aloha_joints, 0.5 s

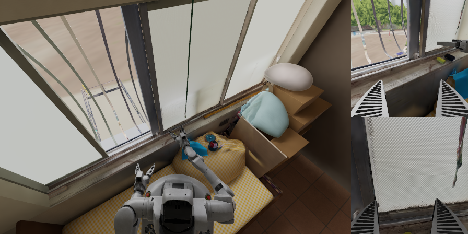R joints -34 -25 -39 -104 33 -19 -17, 693 38 536, 89 42 -18, 43 -90 0, 118. L joints 128 -4 -7 -163 -6 18 -5, 336 258 536, 92 1 -38, 1 -100 1, 119. Camera -104 -6 1675, 64 3 -77, 4 -100 -1
[2.233, -0.061, -0.131, -2.848, -0.098, 0.309, -0.085, 0.99, -0.592, -0.441, -0.682, -1.810, 0.570, -0.329, -0.289, 0.99]

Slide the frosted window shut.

[2.233, -0.061, -0.131, -2.848, -0.098, 0.309, -0.085, 0.99, -0.642, -0.466, -0.652, -1.871, 0.569, -0.353, -0.294, 1.00]
